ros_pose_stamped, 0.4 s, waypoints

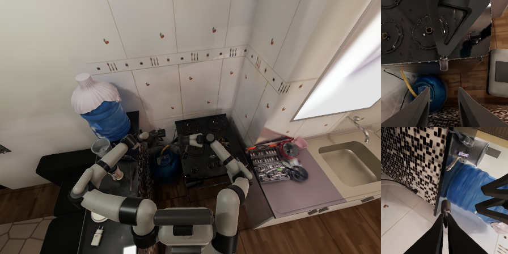R 487 90 275, 18 87 -46, -26 49 83, 5. L 476 154 302, 21 -58 -79, -98 -12 -17, 30. Camera -104 -34 1159, 63 1 -77, -2 -100 -3
right_pose: {position: {x: 0.4873, y: 0.0896, z: 0.2751}, orientation: {x: -0.065, y: 0.852, z: 0.499, w: 0.145}}
right_gripper: {position: 0.0047}
left_pose: {position: {x: 0.4760, y: 0.1538, z: 0.3018}, orientation: {x: 0.691, y: -0.647, z: 0.289, w: 0.147}}
left_gripper: {position: 0.0305}

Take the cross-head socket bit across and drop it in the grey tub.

right_pose: {position: {x: 0.4881, y: 0.0889, z: 0.2763}, orientation: {x: -0.063, y: 0.851, z: 0.501, w: 0.146}}
right_gripper: {position: 0.0000}
left_pose: {position: {x: 0.4872, y: 0.1158, z: 0.2715}, orientation: {x: 0.691, y: -0.646, z: 0.288, w: 0.146}}
left_gripper: {position: 0.0320}
